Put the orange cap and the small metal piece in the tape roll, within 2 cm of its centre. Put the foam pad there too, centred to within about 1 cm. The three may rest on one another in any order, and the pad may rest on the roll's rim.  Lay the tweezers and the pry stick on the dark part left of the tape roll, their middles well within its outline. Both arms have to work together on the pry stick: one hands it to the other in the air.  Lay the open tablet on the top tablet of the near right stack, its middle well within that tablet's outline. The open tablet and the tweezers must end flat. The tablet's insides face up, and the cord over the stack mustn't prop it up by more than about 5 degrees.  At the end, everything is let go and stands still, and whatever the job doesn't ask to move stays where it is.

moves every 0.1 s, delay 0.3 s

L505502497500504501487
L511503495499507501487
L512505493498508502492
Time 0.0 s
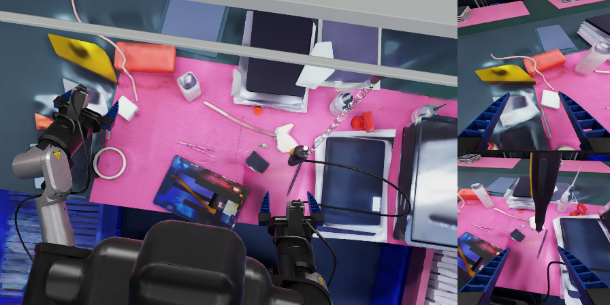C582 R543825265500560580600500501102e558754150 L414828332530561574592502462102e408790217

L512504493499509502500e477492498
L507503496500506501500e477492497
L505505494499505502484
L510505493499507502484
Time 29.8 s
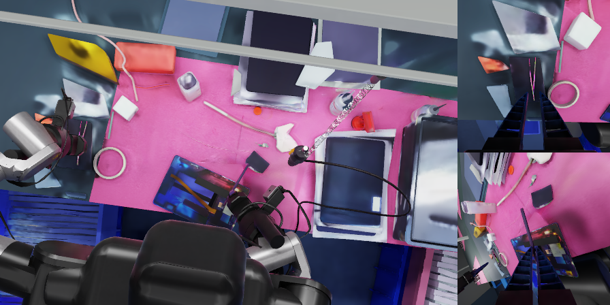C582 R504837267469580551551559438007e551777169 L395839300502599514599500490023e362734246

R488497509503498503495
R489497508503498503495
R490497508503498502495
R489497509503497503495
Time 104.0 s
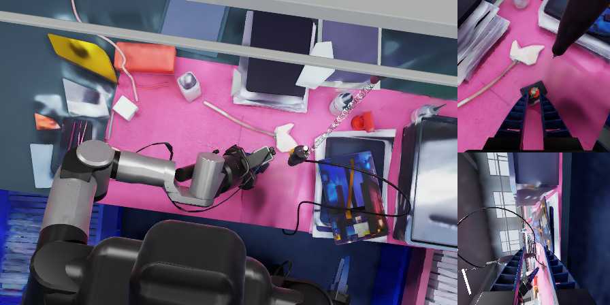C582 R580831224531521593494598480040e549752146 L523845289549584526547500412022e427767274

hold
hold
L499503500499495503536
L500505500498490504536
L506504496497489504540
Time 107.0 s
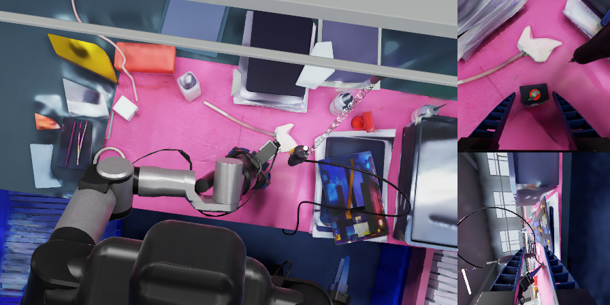C582 R580831224531521593494598480040e549752146 L524853289531590531569500428077e439775265

L501505501
L501503500500500500467
L501501500500500500467
L499501500500500501478
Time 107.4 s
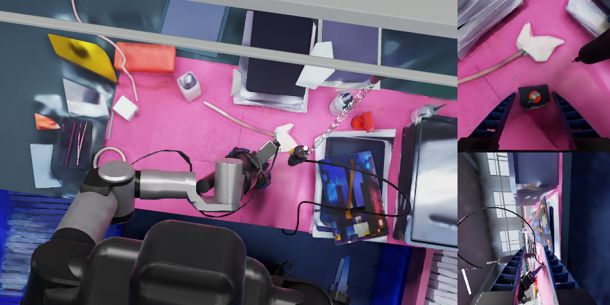C582 R580831224531521593494598480040e549752146 L524855290531590531570500429077e440776263

L499501499500500501484
L499501499500500500484
L499501499500500500484
hold
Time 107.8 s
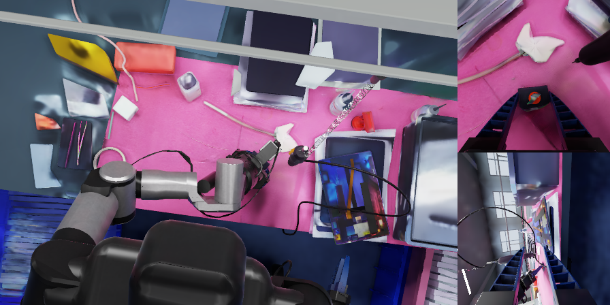C582 R580831224531521593494598480040e549752146 L525855290531590531570500429061e440776263

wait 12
L489489500500502500490
L479478498500504500490
L473479502501507500490
L470486503500508499490
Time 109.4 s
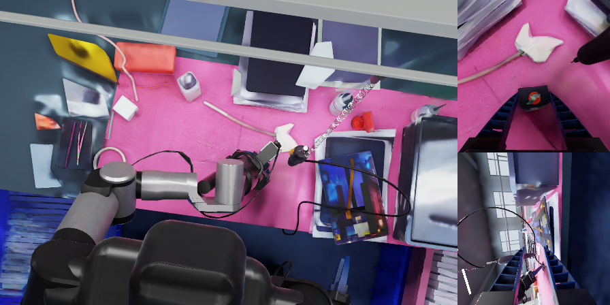C582 R580831224531521593494598480040e549752146 L523855288531590530569500428061e437776264

L465491505500508499490
L479492504501505499490
L479493503501506499490e474496500
L474492502501509499490
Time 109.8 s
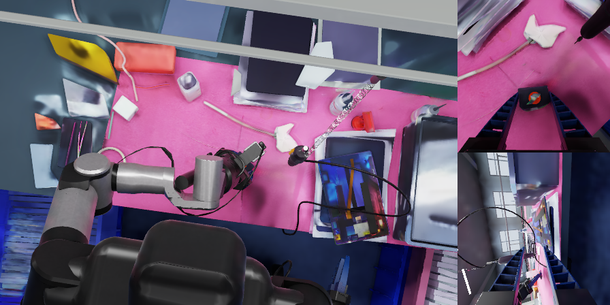C582 R580831224531521593494598480040e549752146 L510849288534590526561500421061e423774267

L464493505501508500490
L479493504501506499490
L478494503501506499490
L473493503501509499490
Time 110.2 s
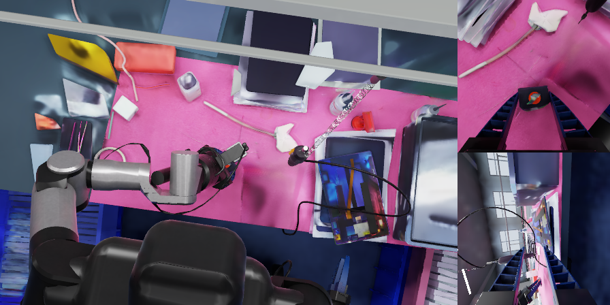C582 R580831224531521593494598480040e549752146 L498847288536590523553500415061e410771268

L465494505501510500490
L478495504501506499490e476489496
L478495504501507499490e477489494
L474495502500510498490
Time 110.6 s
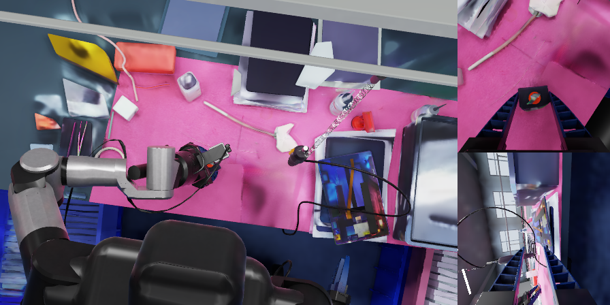C582 R580831224531521593494598480040e549752146 L486846288539590518542500409061e398765268

L465496506501510499490
L478496505501506500490
L478496505501507500490
L474496504502511498490
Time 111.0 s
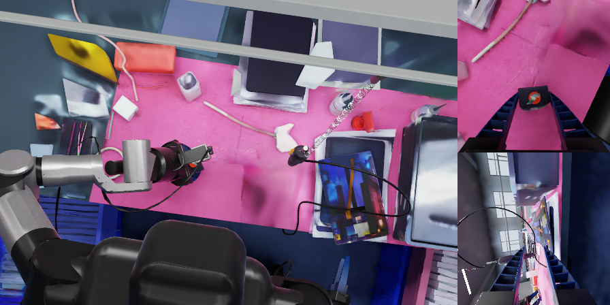C582 R580831224531521593494598480040e549752146 L475846288541590512531499405061e388758266

L463498506502511500490
L476498505501507500490
L478498506501507500490
L473499504501511499490e487485494
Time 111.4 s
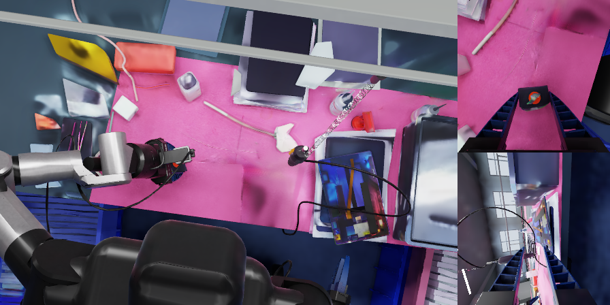C582 R580831224531521593494598480040e549752146 L463846288543590507518499402061e380750265

L464500506502511500490e486484492
L477499506501506499490
L477500505501506500490
L473500505502510499490
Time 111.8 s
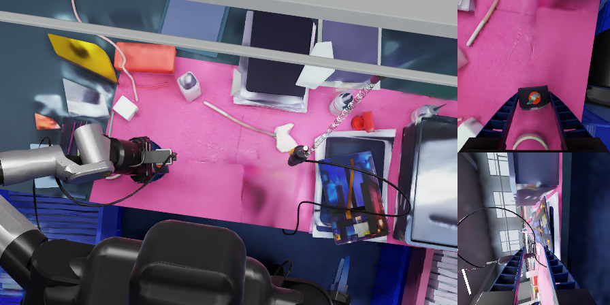C582 R580831224531521593494598480040e549752146 L451846288543590501503499400061e375743263

L464501506501510500490
L476500505501506500490
L477500505501505500490
L474500504501508499490
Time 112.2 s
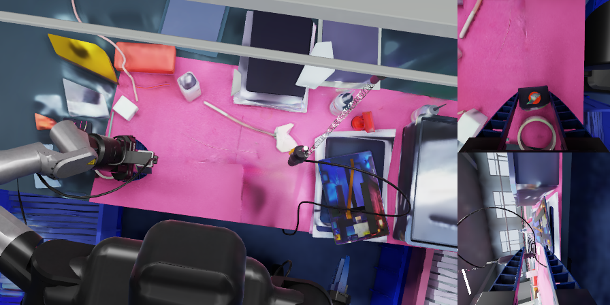C582 R580831224531521593494598480040e549752146 L440847287544590495490499400061e372739261

L469501505501507500490
L476500504501505500490
L481499504501504500490
L485498505501503500490
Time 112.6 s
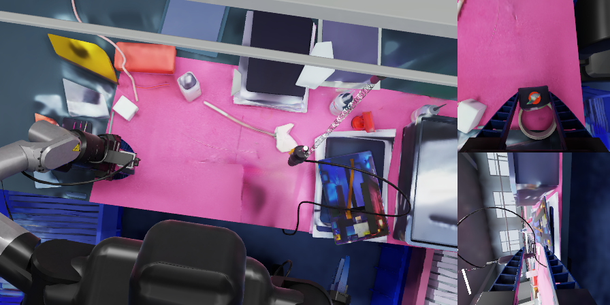C582 R580831224531521593494598480040e549752146 L429848287543590491481499402061e369738258

L488498505501502500490
L491499505502502500490
L493499504
L495498504501502499490
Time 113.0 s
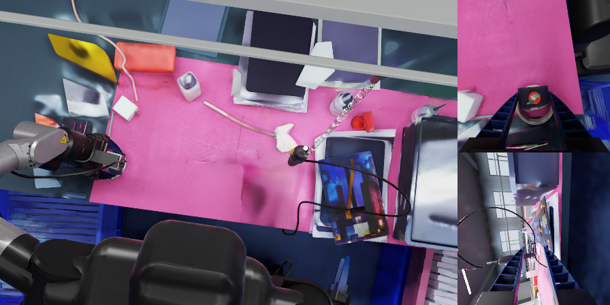C582 R580831224531521593494598480040e549752146 L422848287542590488476499403061e368737256

L495498505
L496499505
L497499504501502500490
L496498504
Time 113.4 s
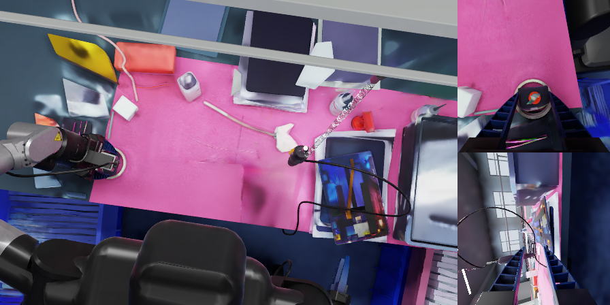C582 R580831224531521593494598480040e549752146 L418848287542590488474499403061e367737255

L499498505
L501498505
L502498505
L502498505
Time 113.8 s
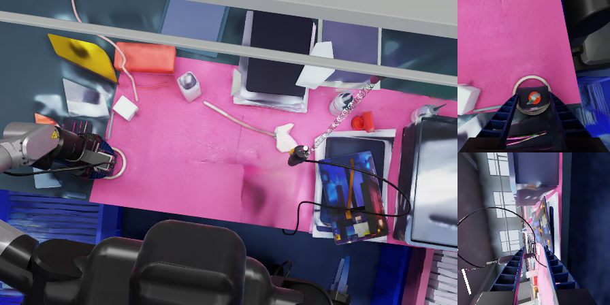C582 R580831224531521593494598480040e549752146 L417848287542590487473499404061e367737255

L501499503e499503497
L501500502e499503497
L502500500
L503500500
L503500500
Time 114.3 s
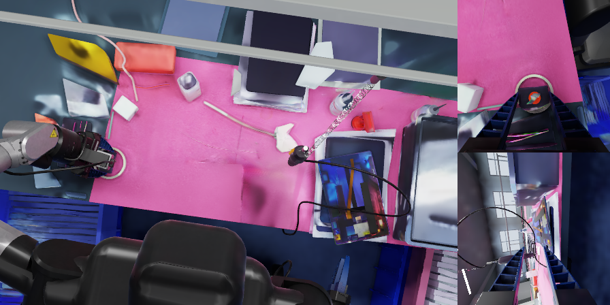C582 R580831224531521593494598480040e549752146 L416848288542590488473500404061e367738255

L502501499
hold
hold
hold
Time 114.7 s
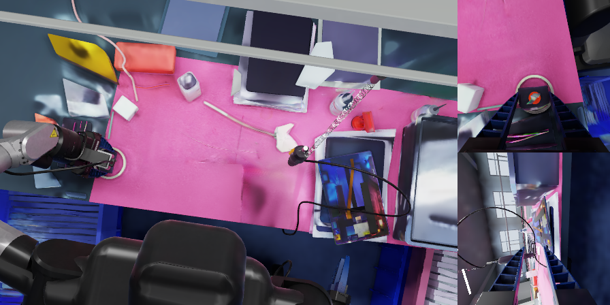C582 R580831224531521593494598480040e549752146 L417848288542590488473500404061e367738255

hold
L501505501
L501510503
L501511502
L500509500
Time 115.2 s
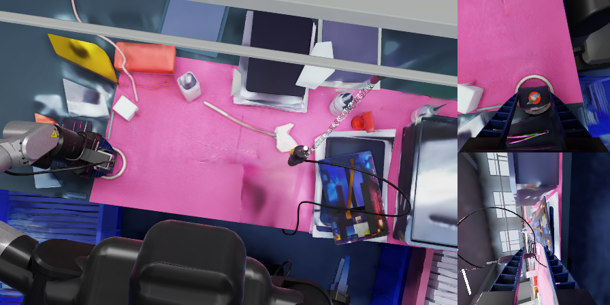C582 R580831224531521593494598480040e549752146 L417849288542590488473500404061e368739255

L499505500500500500514
L499502500501500500510
L500500500501500500508
hold
